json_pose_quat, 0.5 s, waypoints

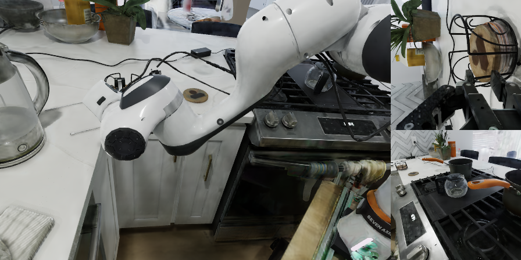R 745 292 76, 81 -51 -29, -24 15 -96, 24. Camera 209 635 461, 45 -64 -62, -74 -66 14
{"arm": {"position": [0.745, 0.292, 0.076], "rotation": [0.288, -0.386, 0.703, -0.524], "gripper": 0.024}}

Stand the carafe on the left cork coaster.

{"arm": {"position": [0.628, 0.138, 0.164], "rotation": [0.264, -0.166, 0.832, -0.459], "gripper": 0.023}}
